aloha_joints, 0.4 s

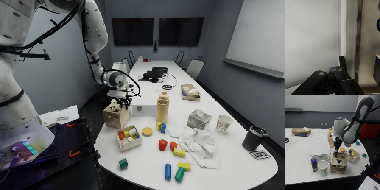R joints 7 33 6 -133 -16 166 -10, 488 131 124, 2 -1 -100, -58 81 -1, 38. Camera 211 -532 595, 50 74 -45, 83 -56 0
[0.117, 0.574, 0.100, -2.318, -0.283, 2.902, -0.167, 0.43]

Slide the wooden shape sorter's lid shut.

[0.078, 0.576, 0.122, -2.311, -0.280, 2.880, -0.212, 0.00]
